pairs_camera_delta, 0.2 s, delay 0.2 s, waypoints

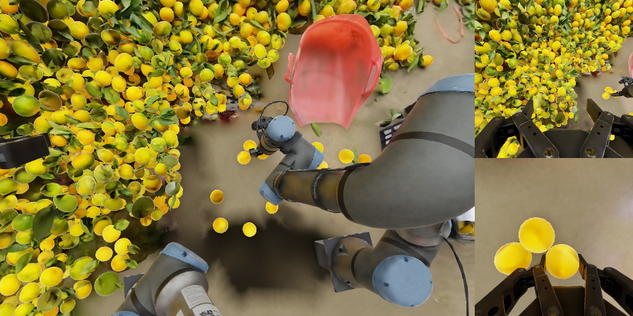R 106 -22 966, -8 21 97, 95 -29 14, 53. L -330 -23 338, -13 -29 95, 99 -11 10, 88. Camera 958, 8 -21 -97

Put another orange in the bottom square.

R: position x=-1 y=+1 z=+7 rotation rx=+0.0 ry=+0.1 rz=+0.1 grip=+7
